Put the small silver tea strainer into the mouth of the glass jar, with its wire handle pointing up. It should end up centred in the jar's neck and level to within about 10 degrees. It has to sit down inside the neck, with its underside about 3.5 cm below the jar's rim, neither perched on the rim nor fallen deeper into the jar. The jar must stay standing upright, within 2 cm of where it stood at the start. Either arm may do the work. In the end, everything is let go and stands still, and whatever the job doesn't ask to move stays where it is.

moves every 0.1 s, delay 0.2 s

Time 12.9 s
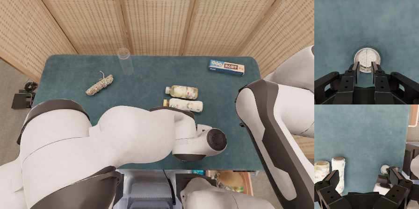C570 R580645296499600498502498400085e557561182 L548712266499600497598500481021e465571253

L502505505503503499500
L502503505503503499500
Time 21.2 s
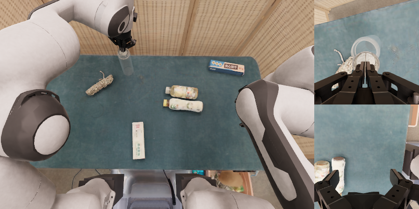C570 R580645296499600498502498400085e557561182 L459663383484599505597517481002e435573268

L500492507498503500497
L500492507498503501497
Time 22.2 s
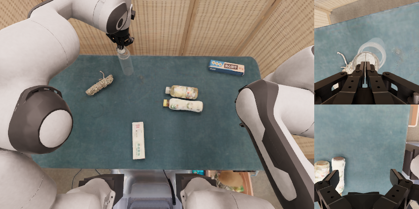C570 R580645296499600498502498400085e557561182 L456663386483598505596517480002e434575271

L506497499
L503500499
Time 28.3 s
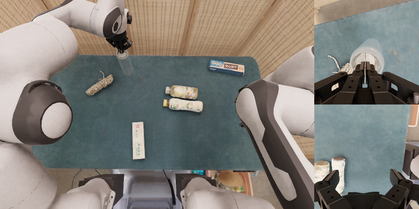C570 R580645296499600498502498400085e557561182 L455673387494600502598506480002e432578274

L508505498498501493497
L507505499498501493497
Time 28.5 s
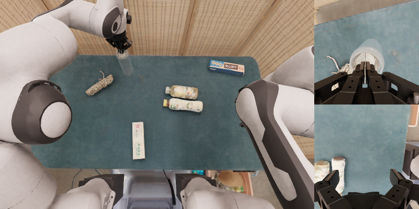C570 R580645296499600498502498400085e557561182 L455673387494600502598506480002e431579274

L504504499498501495497
L501503500499501497497
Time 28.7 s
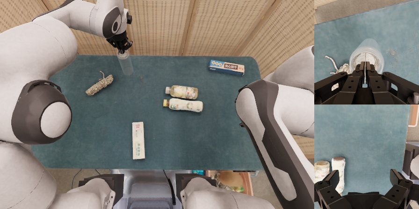C570 R580645296499600498502498400085e557561182 L456673387496600501598504479002e431579274

L501502500
hold
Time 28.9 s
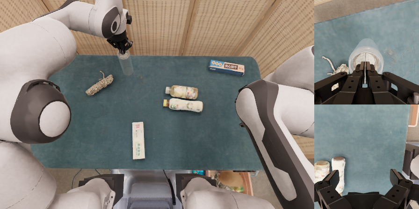C570 R580645296499600498502498400085e557561182 L456674387499600500598501479002e431579274

L502499500
L501499500
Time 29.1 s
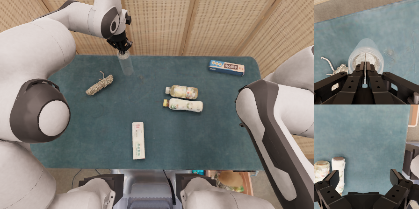C570 R580645296499600498502498400085e557561182 L456674387500600500598500478002e430579275

hold
hold
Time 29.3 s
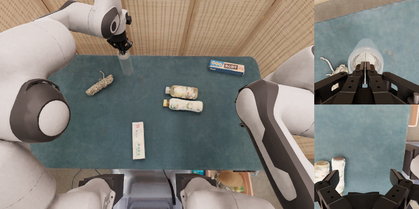C570 R580645296499600498502498400085e557561182 L457674387500600500598500478002e430579275

L500499500500500500514
L500499500500500500507
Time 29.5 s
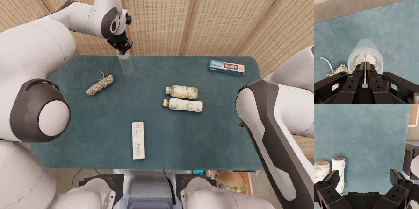C570 R580645296499600498502498400085e557561182 L457674387500600500598500478002e430579275

L500499500500500500507
hold
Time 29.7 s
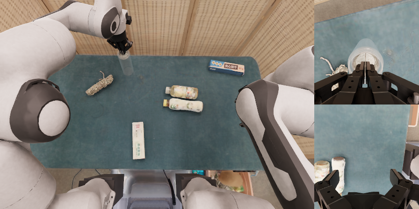C570 R580645296499600498502498400085e557561182 L457674387500600500598500478013e430579275

hold
hold
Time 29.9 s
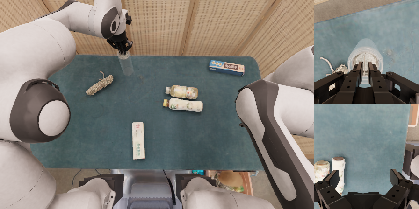C570 R580645296499600498502498400085e557561182 L457674387500600500598500478010e430579275

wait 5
L500493500
L500487500
L500473500
L499462498
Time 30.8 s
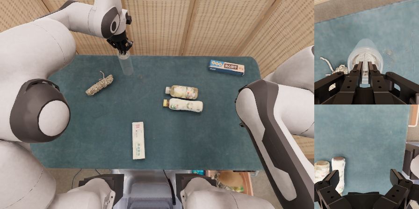C570 R580645296499600498502498400085e557561182 L457674387500600500598500478009e430579275

L499452496499500501507
L499446495498500501507
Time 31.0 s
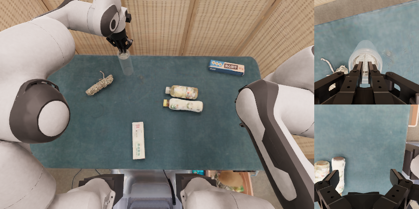C570 R580645296499600498502498400085e557561182 L457671388501600501598499478009e430579274

L500453494498500501540
L500462495498500501540
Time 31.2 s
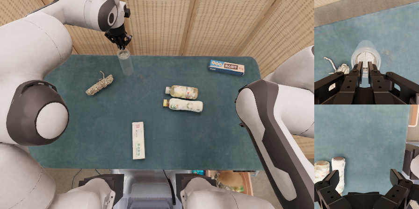C570 R580645296499600498502498400085e557561182 L457664388501600501598499478013e431577273

L500479496498500501540
L500492496498500501540
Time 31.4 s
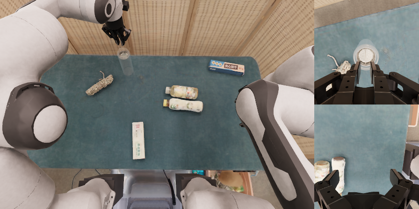C570 R580645296499600498502498400085e557561182 L457657388501600501598499478023e431576271

L500500496498500501540
L500502496498500501533
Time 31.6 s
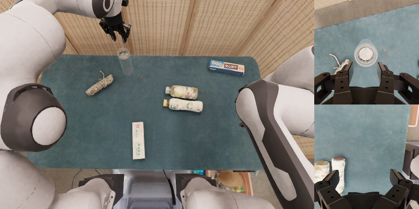C570 R580645296499600498502498400085e557561182 L457653388501600502598499478046e431575271

L500502496498499501522
L500502496498499501510
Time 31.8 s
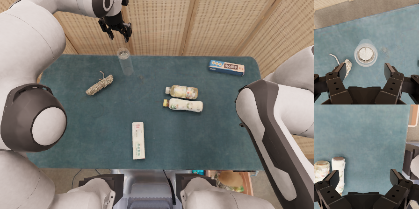C570 R580645296499600498502498400085e557561182 L457652388501600502598499478075e431575271

L500502497
L500501498
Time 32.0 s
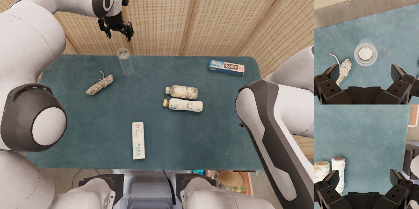C570 R580645296499600498502498400085e557561182 L457653387501600501598499478085e431575271

hold
hold
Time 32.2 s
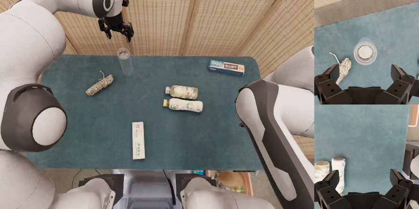C570 R580645296499600498502498400085e557561182 L457653387501600500597499478084e431575271

hold
hold
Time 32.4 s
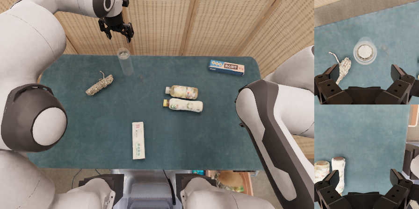C570 R580645296499600498502498400085e557561182 L457653386500600500598499478084e431575271

hold
hold
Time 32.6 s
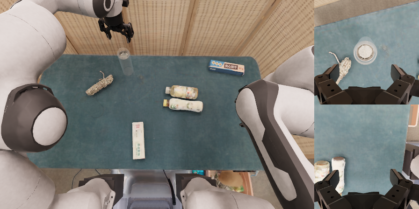C570 R580645296499600498502498400085e557561182 L457653386500600500598500478084e432575271

hold
hold
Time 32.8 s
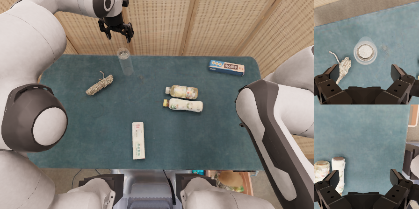C570 R580645296499600498502498400085e557561182 L457653386500600500598500479084e432575271

hold
hold
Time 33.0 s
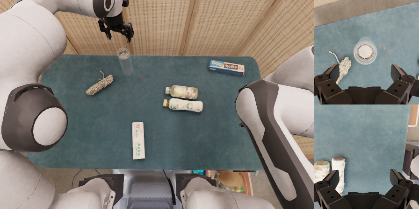C570 R580645296499600498502498400085e557561182 L457653386500600500598500479084e432575271

hold
hold
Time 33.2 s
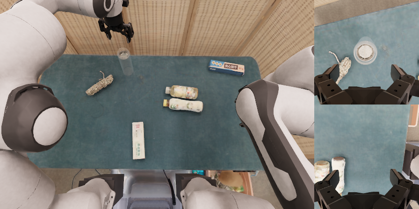C570 R580645296499600498502498400085e557561182 L457653386500600500598500479084e432575271

hold
hold
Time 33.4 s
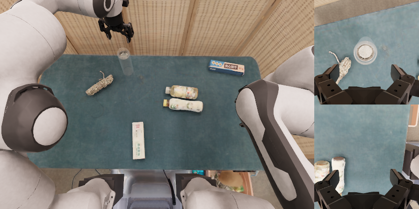C570 R580645296499600498502498400085e557561182 L457653387500600500598500479084e432575271

hold
hold
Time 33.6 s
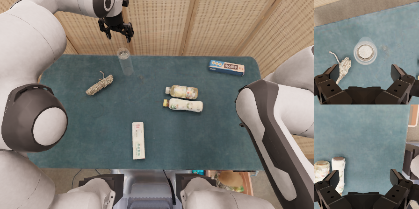C570 R580645296499600498502498400085e557561182 L457653387500600500598500479084e432575271

done
